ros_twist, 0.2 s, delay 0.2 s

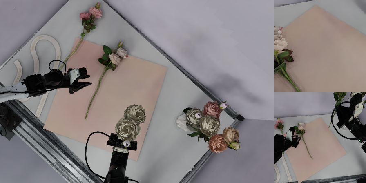R 416 -114 480, 86 49 15, -50 87 2, 3. L 421 147 180, 64 -56 -53, -54 -82 20, 32. Camera 460 -122 1350, 6 5 -100, 66 -75 0

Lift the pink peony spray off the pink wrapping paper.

right_twist: {linear: {x: -0.007, y: -0.025, z: 0.043}, angular: {x: -0.04, y: -0.15, z: -0.24}}
right_gripper: {position: 0.000}
left_twist: {linear: {x: 0.026, y: 0.099, z: -0.054}, angular: {x: 0.17, y: 0.31, z: 0.26}}
left_gripper: {position: 0.032}
